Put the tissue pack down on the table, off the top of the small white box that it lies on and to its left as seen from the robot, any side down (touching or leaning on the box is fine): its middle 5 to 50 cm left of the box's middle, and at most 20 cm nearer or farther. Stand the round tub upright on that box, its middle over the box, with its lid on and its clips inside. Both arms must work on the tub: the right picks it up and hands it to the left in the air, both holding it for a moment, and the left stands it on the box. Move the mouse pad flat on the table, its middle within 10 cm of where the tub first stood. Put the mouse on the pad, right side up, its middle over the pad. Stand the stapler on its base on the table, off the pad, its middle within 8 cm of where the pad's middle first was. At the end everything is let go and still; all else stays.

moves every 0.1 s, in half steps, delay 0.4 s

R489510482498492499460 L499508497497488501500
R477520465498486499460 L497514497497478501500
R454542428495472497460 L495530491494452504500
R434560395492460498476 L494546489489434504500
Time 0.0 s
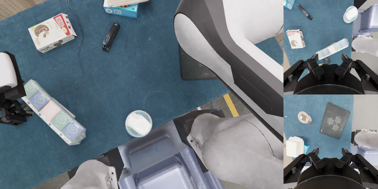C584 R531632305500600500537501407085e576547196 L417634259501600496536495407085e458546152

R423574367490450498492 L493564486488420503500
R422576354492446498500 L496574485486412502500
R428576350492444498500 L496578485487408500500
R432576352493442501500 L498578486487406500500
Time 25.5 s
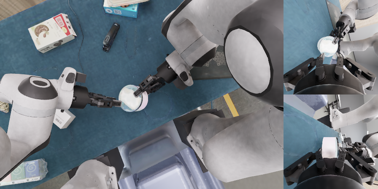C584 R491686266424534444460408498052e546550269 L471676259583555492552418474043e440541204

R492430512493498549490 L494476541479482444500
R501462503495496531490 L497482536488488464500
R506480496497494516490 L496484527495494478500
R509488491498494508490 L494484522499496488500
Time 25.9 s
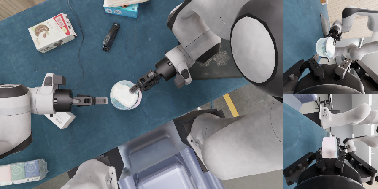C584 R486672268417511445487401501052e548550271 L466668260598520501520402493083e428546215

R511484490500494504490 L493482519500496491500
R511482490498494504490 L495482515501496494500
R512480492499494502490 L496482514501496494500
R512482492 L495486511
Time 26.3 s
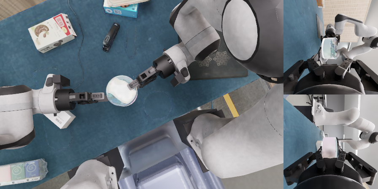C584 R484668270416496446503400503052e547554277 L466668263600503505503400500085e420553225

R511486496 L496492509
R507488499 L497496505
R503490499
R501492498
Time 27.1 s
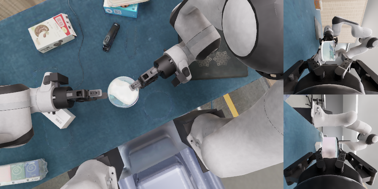C584 R486666269417494444505400503052e548555277 L465665265600500507500400499085e420553225

R501502494
R501504494
R499504497
R500504500
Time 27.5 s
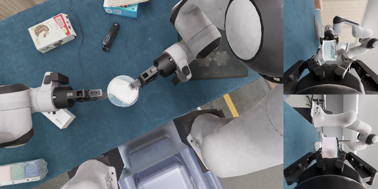C584 R486665269418495444504400503052e548554276 L465665265600500507500400500085e420553225

R499504502
R498504504
R498504504
R498504504
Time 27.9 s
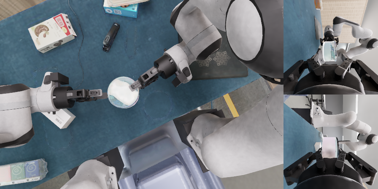C584 R486665268417494444504400504052e548553276 L465665265600500507500400500085e420553225

R498504504
hold
hold
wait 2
L512500499
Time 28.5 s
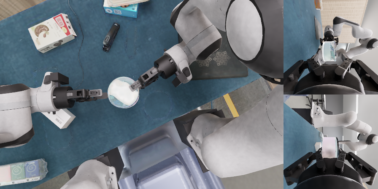C584 R486665268417495444504400504052e548553276 L465665265600500507500400500085e420553225

L525502498
L536502499
L544504496
L539504492
L529504489
L518504489
L512504488
L510504489
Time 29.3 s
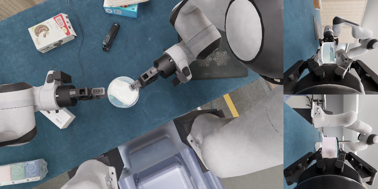C584 R486666269418495444504400503052e548553276 L468665266600499507499400500085e420553226

L510502489
L508500493501500503460
L504496495501500503460
L503494499503500503460
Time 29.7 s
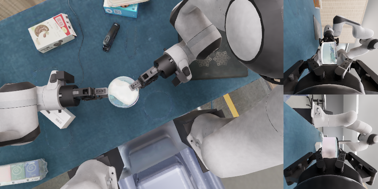C584 R486666269418495444504400503052e548553276 L470666266600499507499400500085e421553226

L500494500504500502460
L498494499502500501460
R499498497499500502460 L498494499502500501460
R499498497499500502460 L500494500502500501460
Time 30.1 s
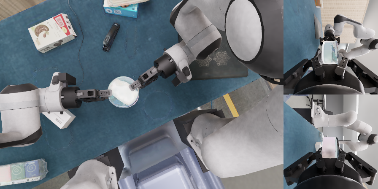C584 R486666269418495444504400503052e548553276 L471667265600499507499400501059e421553226

R499498497499500502460 L500496500
hold
hold
hold
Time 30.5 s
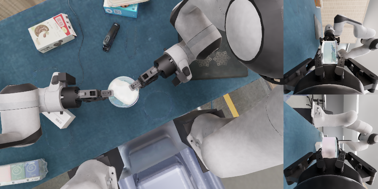C584 R486666269417495444504400503051e548553276 L471666265600500507500400501051e422553225

hold
hold
hold
hold
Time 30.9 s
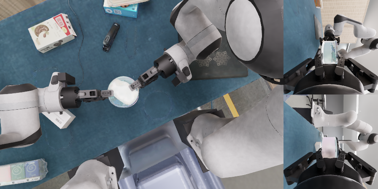C584 R486665269417495444504400503051e548553276 L471666265600501507501400500051e422552225

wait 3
R499502497500500500534
R499502497500500500534
R499502497500500500534
R500504500501500498525 L500498500498500499460
R501506503501500498512 L497498501496500498460
R503506503 L496498500496500498460
R503506503 L496498500
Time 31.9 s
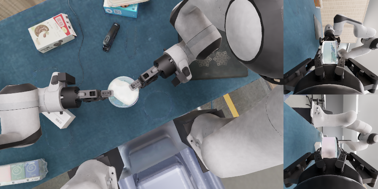C584 R486665268418494444505400503066e548553276 L471666265600501507501400499052e422552225

R503506503 L496498500
R503506503
R503506503
R503506503
R503504503
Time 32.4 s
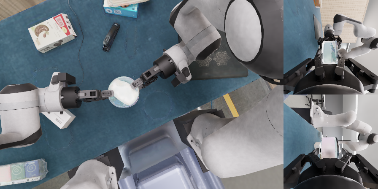C584 R486665268418494444505400504085e548553276 L471666265600501507501400499052e422552225

R525504518
R548504533
R593506556503494497460 L473502492500492500490
R629506573509486495460 L450502484499484502490
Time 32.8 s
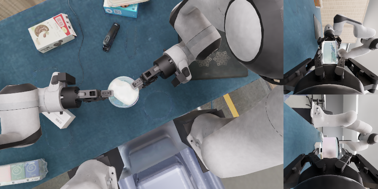C584 R486665268418495444504400503085e548553276 L471666265600500507500400500052e422552225

R654504582515476491460 L401502465499468502490
R664504584518466489460 L366500447500456504490
R665502583522460486460 L341496429501448507490
R662502579523456484461 L332492420501446507490
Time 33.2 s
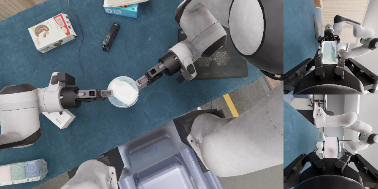C584 R493667272418498443502400501074e550554277 L470666265600500509500400501052e421552224

R661504576524454482476 L335488419502446510490
R662506575524454482491 L340486422502446510490
R664506574523454484500 L343488425502448510490
R667508573522454486500 L345490426502448510490
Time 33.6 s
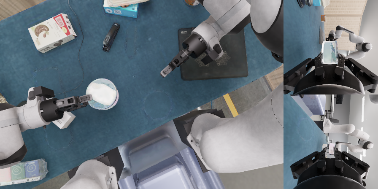C584 R517669284426511433496401489017e557554278 L450668260595502531501400504052e415552218

R669508574522456486500 L360502435502454510490
R670508576522456486499 L372516443501458512490
R671506577523456484499 L413538460502476510490
R671506579523456484499 L447558476504490506490
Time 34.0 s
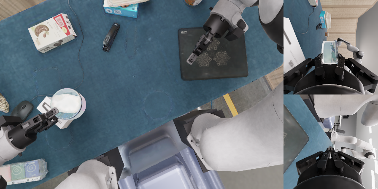C584 R541670295444528422489404473001e561555280 L423667250580506559502400507052e408550207

R672508580525456483499 L478556490
R673510582527456484499 L494548499504506502490
R673510582527456484499 L498534504504506502490
R673508582525456483499 L497522507
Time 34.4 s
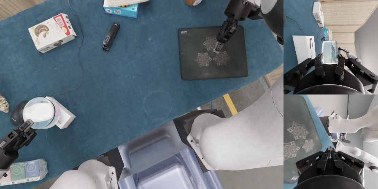C584 R565672306464543417488410458001e563557283 L404667242564509576505400508052e404550199

R661520576526456481499 L495512506
R648532571526458481499 L495510506
R610552553517470488499 L497510505
R578566536508480493499 L498510504
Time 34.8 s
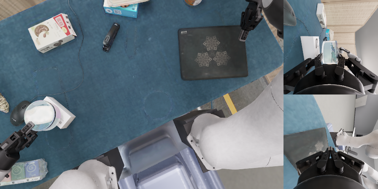C584 R590674317485558420491418443001e565559285 L403672240565509576504400508052e399554202

R550572521500488496499 L501508503
R535574514497492497499 L500504500
R525550512497492497499
R516524512498494499499
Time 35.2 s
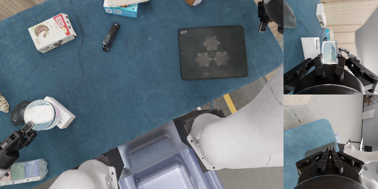C584 R609679326503569427495427431001e567562288 L402673241565509575506400507052e398555202

R511502514
R510490516
R509486515
R508488510
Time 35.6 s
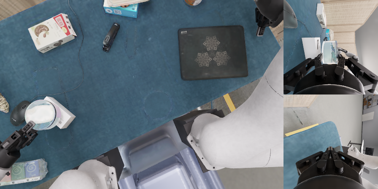C584 R613690326506568427496427432001e568568293 L402674241565509575506400506052e397556203

R507488508
R505490503
R503492497
R500494496
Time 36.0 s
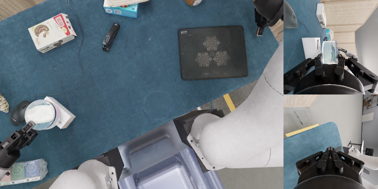C584 R614691328507568427496427432001e568569294 L402674241565509575506400506052e397556203

R498494495
R497496497
R496496498
R498496499
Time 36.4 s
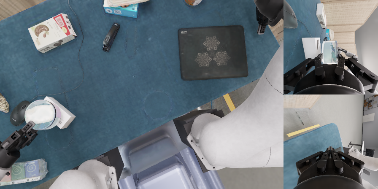C584 R615691329507568427497427431001e568569294 L402674241565509575506400506052e397556203

hold
hold
hold
hold
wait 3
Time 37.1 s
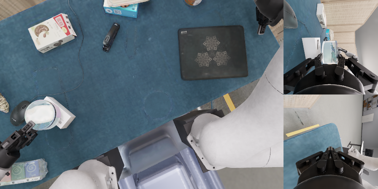C584 R615690328507568427498427432001e568569294 L402674241565509575506400507052e397556203

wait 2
R486516496 L504514506
R475528497500498500499 L505526513499502497490
R473534496 L504534515
R476538500 L503542517
R486538502 L501550512
R493538506 L498554508
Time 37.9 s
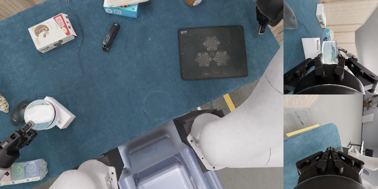C584 R614690328507568427498427432001e568569294 L402674241566509575507400506052e398556203

R497540505 L496556505
R499542506 L494556504
R499544506 L493548501
R499546506 L493542501
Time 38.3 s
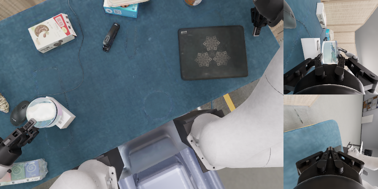C584 R611692327508567426500426433001e568569294 L403675243566508575505400507052e397557205

R498540508 L493534501
R498536508 L494530504
R500530509 L494528504
R499528511 L494528504
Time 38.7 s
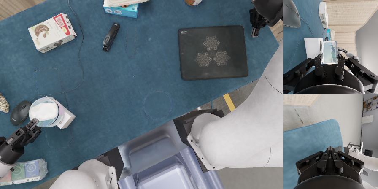C584 R611694327508567427500426432001e568570294 L403679243566509575504400508052e394559206

R499526511 L495526502501502503533
R499526511 L496520498502502501533
R498524508 L496512498502500501533
R497518507 L497504497500498500525
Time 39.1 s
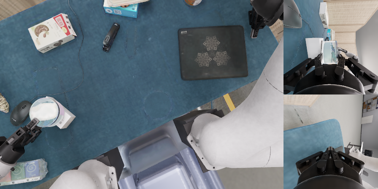C584 R611696327508567426500426433001e568571295 L403680243566509575505400507052e393560207

R497510507 L497498497500498500513
R498502508 L497494497
R501498507 L498494499
R500494504 L500494500
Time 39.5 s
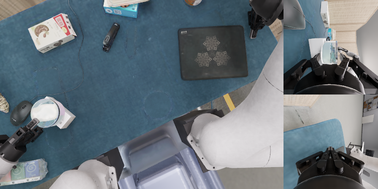C584 R611698327508568427499427432001e568572296 L403683244567509574506400507078e391563209

R500494500 L502494501
R500496496 L502494501
R500496496 L502494501
R501496494 L502496501
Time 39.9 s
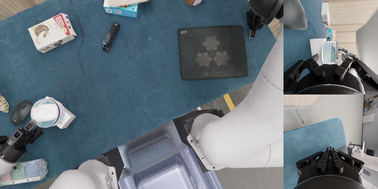C584 R610700328508568427498427431001e567573297 L402683243566509574506400507085e391563208

R500496496 L502496501
R498496495 L502496501
R498498495 L502496501
R499498497 L502496501
hold
L504498500
L505500498
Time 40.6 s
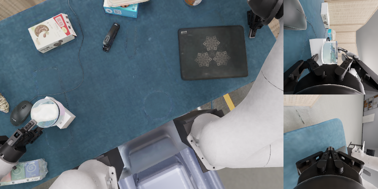C584 R611699328508568427498427431001e567573297 L402683243566509575506400506085e391563208

L505500498
L505500498
L505500498
R499502497 L505500498
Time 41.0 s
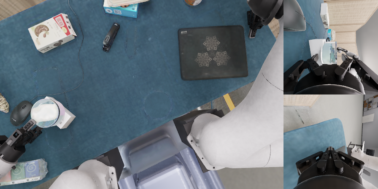C584 R611699328508568427498427432001e567573297 L402683244566509575506400506085e391563208

L503502497
L503502499
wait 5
R501518503
R501518503
R501518503
R503518503
R496516505
R487512505
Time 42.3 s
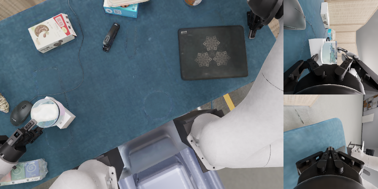C584 R610699328508568427498427432001e567573297 L402683244566509574506400507085e391563208

R479510503
R468506503
R459504503503496499499
R448500502503494499499
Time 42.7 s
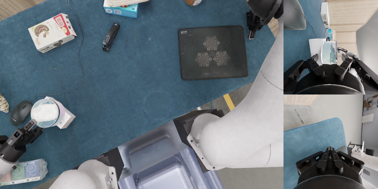C584 R610700327508568427498427432001e567573297 L402683243566509574506400507085e391563208

R442498502503492499499
R441496499503494499499
R441496495504494500499
R443498494505496498499
R445502490505496498499
R445500490505496498499
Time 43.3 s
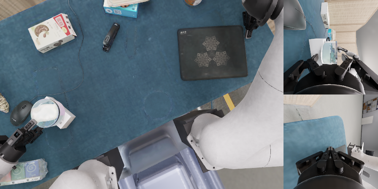C584 R606700328510567427501426432001e565573297 L402683243566509574506400507085e391563208

R446502488505496498499
R446506488505496498499
R444510487507496499499
R442506487507496499499e487476481
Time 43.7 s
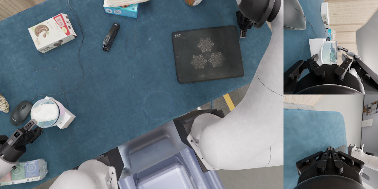C584 R601700329513568427504427432001e562572296 L402683243566509574506400507085e391563208

R434506485507494499499
R431500483507494499499
R433498482504496500499
R438494482504496500499
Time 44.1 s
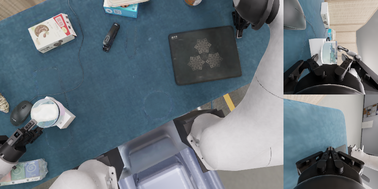C584 R597700329515568428506427432001e560571295 L402683243566509574506400507085e391563208

R444490483504496500499
R448486483505496498499
R450490484505496498499
R452488484507496499499
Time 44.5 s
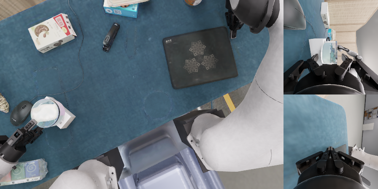C584 R590700328518569430509428431001e558569294 L402683243566509574506400507085e391563208

R454488485507496499499
R454482485507496499499
R454482485505496498499
R454484485505496498499
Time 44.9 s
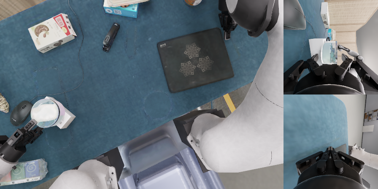C584 R584700327520569431512428431001e556567292 L402683243566509574506400507085e391563208

R456488486505496498499
R458490485505496498499
R458492485505496498499
R458490485505496498499
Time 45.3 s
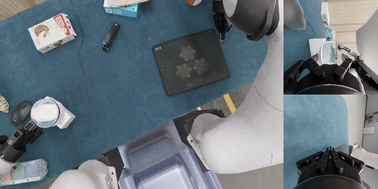C584 R579700326522570432514429431001e554565291 L402683243566509574506400507085e391563208

R457490484505496498499
R455490483505496498499
R455490483505494498499
R455494483507494499499
